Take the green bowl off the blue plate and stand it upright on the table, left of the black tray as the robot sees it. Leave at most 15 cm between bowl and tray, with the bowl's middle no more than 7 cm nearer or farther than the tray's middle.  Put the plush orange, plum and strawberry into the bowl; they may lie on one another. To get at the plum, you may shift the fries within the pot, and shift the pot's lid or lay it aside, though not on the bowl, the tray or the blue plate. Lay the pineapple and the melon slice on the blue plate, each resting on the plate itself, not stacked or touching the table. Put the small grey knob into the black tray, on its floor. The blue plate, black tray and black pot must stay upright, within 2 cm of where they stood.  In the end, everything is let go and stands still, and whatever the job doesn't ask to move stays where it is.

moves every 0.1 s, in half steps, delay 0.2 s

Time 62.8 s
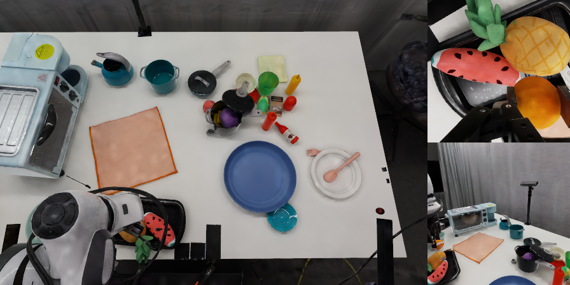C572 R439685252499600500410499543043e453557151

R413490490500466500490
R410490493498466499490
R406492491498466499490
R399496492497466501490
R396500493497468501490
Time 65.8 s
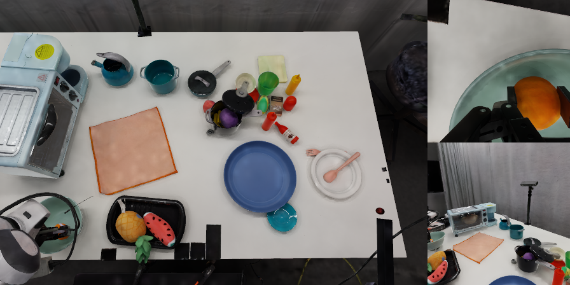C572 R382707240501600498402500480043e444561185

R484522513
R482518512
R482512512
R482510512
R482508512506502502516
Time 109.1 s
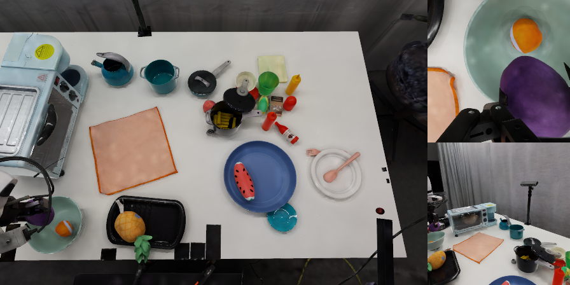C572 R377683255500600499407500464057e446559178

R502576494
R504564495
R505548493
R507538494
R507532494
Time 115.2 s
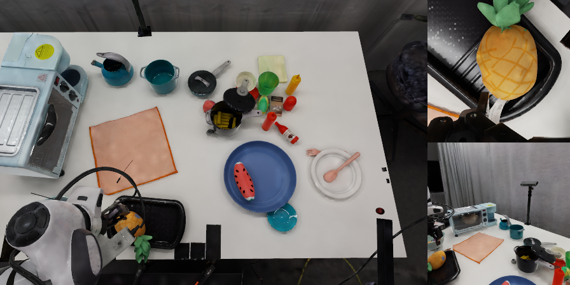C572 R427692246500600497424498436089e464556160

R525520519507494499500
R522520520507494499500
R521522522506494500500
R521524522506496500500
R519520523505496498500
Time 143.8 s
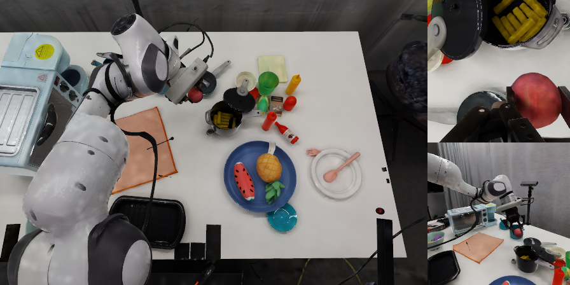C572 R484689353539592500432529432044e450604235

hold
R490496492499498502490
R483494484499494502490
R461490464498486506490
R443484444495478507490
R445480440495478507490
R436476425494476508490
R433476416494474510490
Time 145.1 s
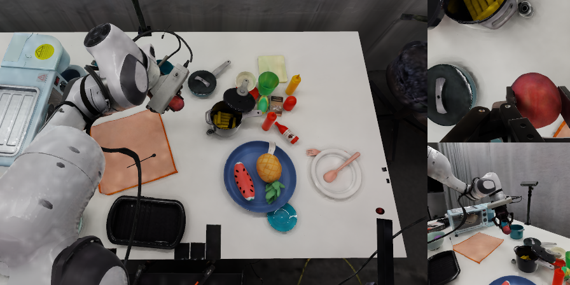C572 R468686343533594502443522421044e446590226

R447492415496476509490
R445492414496476509490
R442494411496474509490
R435496406495472511490
R450496418496478509490
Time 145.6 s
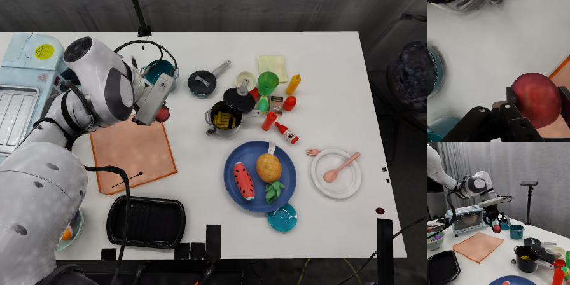C572 R457685332528596503452517414044e445580218

R449494416497478507490
R447494415499476508490
R438496409498474510490
R450498418499478508490
R449498416497478507490
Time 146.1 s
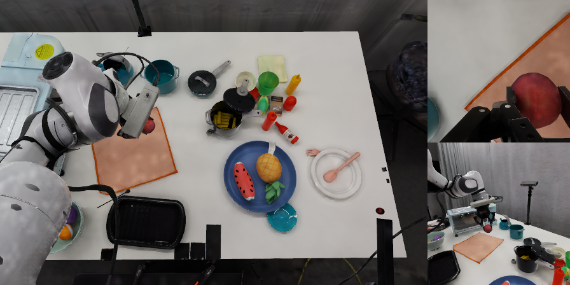C572 R447685323524597504461513409044e445574211

R447498415497478507490
R440498410498476510490
R454498422499480508490
R452498419499480508490
R451498416499480508490
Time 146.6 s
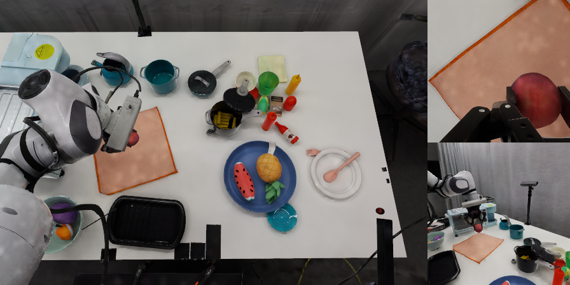C572 R434685311519598504473509404044e445569203

R442500411498478510490
R453500422499482508490
R452500419498482510490
R448500417498480510490
R439500412497480512490
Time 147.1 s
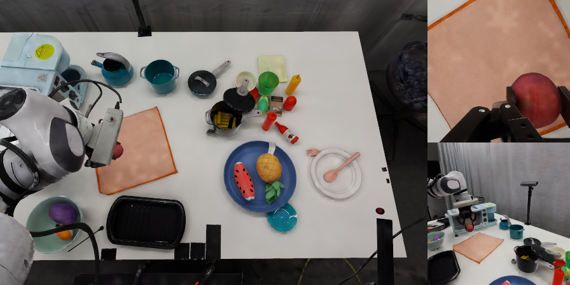C572 R423684301516599504482507402044e446566197

R450500423498484510490
R447500419497484512490
R446500417497484512490
R438502409496482514490
R451502421497486512490
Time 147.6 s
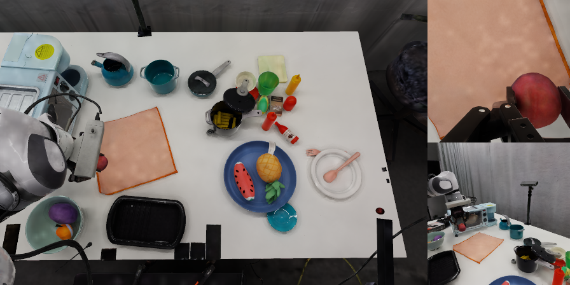C572 R413684291514599504492505400044e446563192

R449502420497486512490
R448502417497486512490
R439502412495486513490
R452502423495488511490
R451502421495488511490
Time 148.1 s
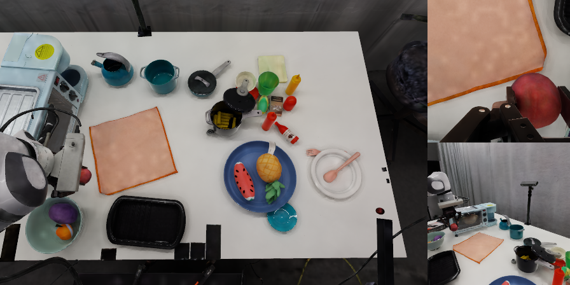C572 R401684281510599503500503400044e446561187

R449502420497488512490
R441504412497486512490
R454504424498490510490
R453502422496490509490
R451502421496492509490
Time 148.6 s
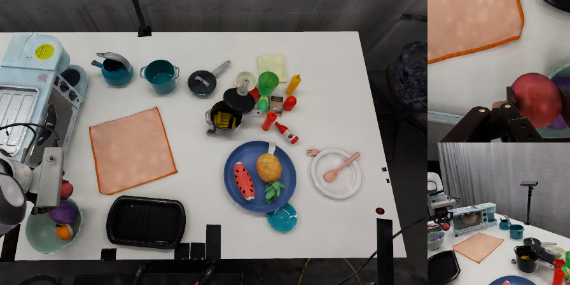C572 R390684270507600502508501400044e445560184

R444502416495492511490
R457502428496494509490
R457512426498494510490
R456520425498496510490
R458524428498496510490
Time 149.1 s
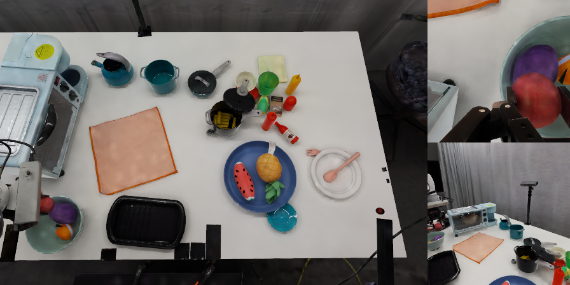C572 R380684260505600501515500401044e444560181

R465546433497500507490
R472564443498502506490
R485562459498504506490
R493570471498504504490
R500568480498504504490
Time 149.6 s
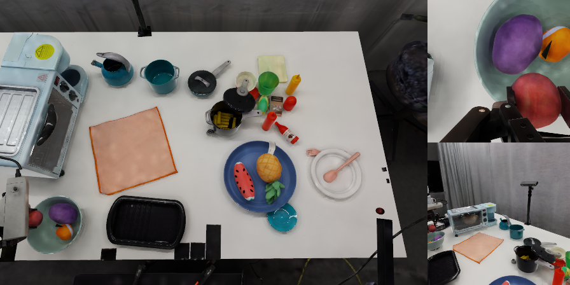C572 R370689251502600500520500402044e442560180

R504564484498506504490
R506554485
R506548485
R508540486
R508534486
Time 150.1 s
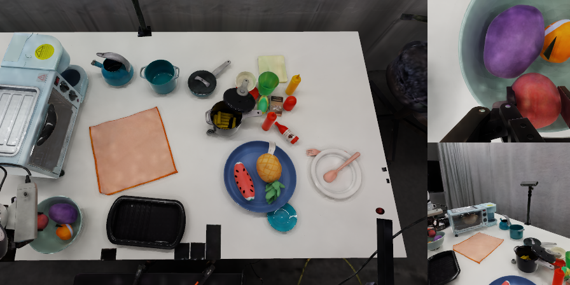C572 R369698249501600499520499402044e438563185

R510532487
R510530487
R512530488
R512530488
R512526488
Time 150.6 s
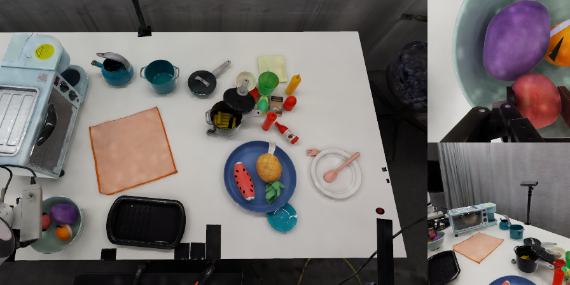C572 R369703249501600499520499402044e436564187

R512520488
R512516488
R514512488
R514510488502502501514
R514510488502502501514
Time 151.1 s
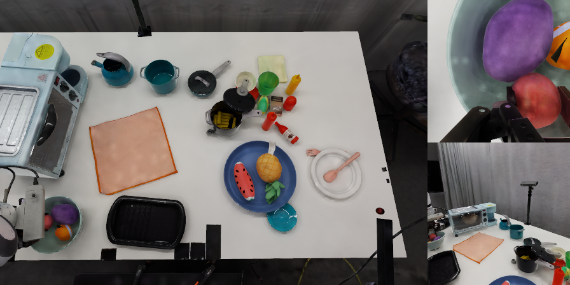C572 R368705249501600499519499402044e435565188

R510506491502502501514
R506500496500502500508
R503494499
R502492501
R502492501
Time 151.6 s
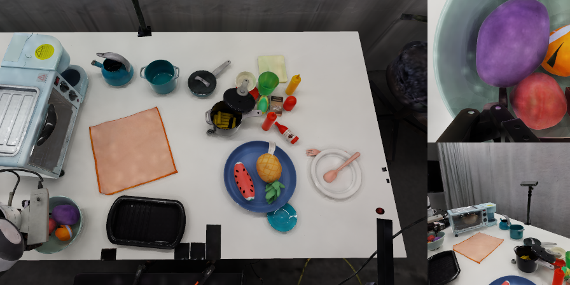C572 R370707247500600499518499402058e435565188

R500492500
R501494498
R502496496
R502498494
R502500494
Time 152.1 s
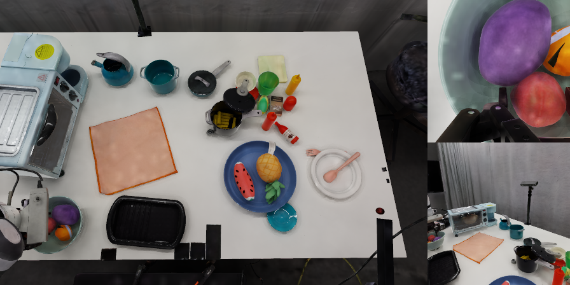C572 R370707248500600500518500402058e435565188

R502500494
hold
hold
hold
hold
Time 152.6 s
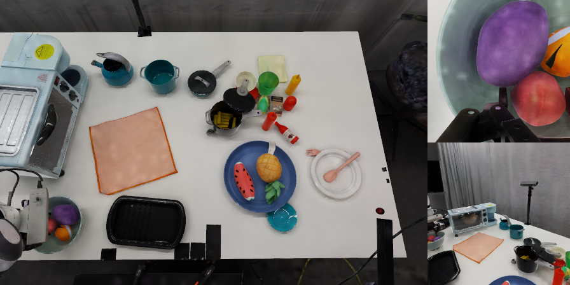C572 R370706247500600500518499402058e435564188

hold
hold
hold
hold
hold
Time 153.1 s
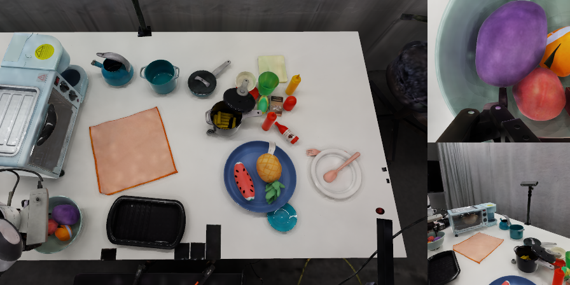C572 R370706247500600499517499402058e435564187

hold
R499488502
R499476502
R499442502
R499410502
R515392515502496501484
R534382527503496499484
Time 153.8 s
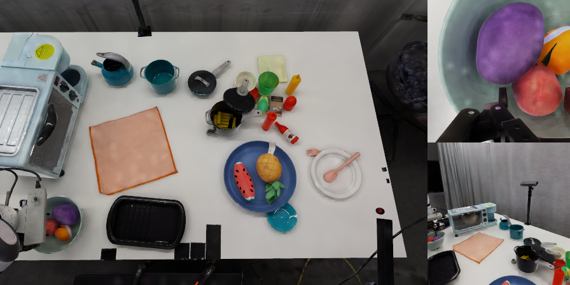C572 R370704247501600499517499401058e436564186

R560414543503494497487
R579448555502494494500
R588478563503492493500
R570500549503492493500
R572508550504490491500
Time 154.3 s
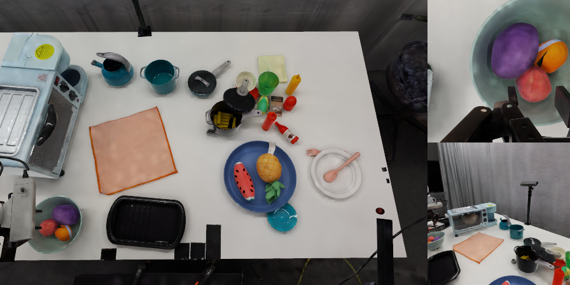C572 R377685252501600500519500402041e446559177

R576510551507488488500
R587508561508488486500
R577506554507490488500
R580506557507488488500
R582506558508486486500
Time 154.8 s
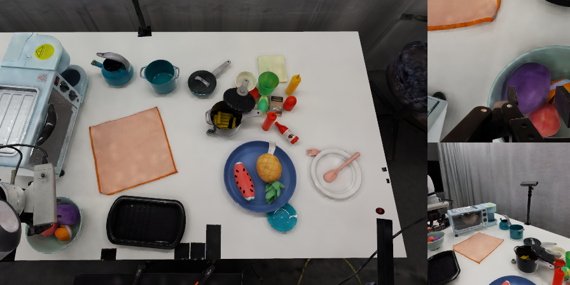C572 R388686258505600501522500402041e448559178

R590508564509484484500
R577508554508488486500
R578508557508486486500
R579510559508486486500
R588510565509484484500
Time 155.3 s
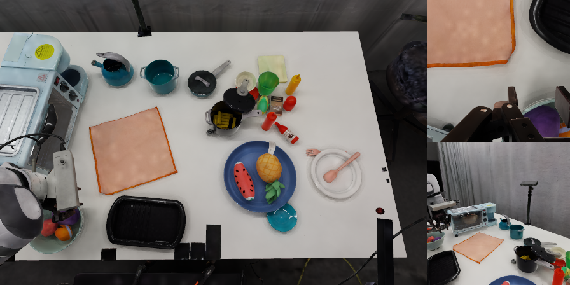C572 R402686267511599504527501404041e449559179

R573512559508486486500
R574514561508486486500
R574516566508484486500
R582516573511482485500
R569516568510484487500
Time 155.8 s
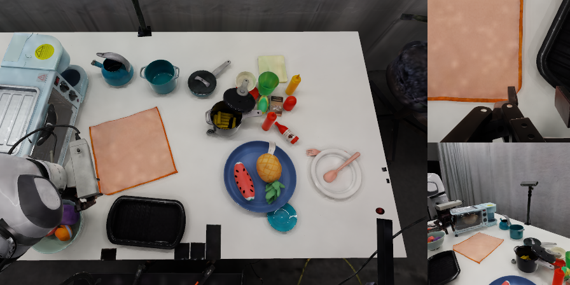C572 R416686274518598508533501406041e451559180

R569516572510484487500
R570516575510484487500
R579516581511482485500
R567516574510484487500
R569516574510484487500
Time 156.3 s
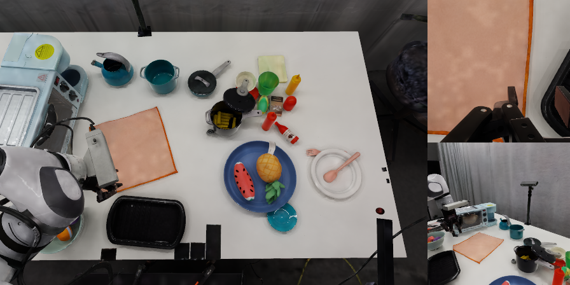C572 R429687282525596512540501408041e452559183

R572516578510482487500
R578516583511482485500
R567514574510484487500
R569516574510484487500
R570516577508484486500
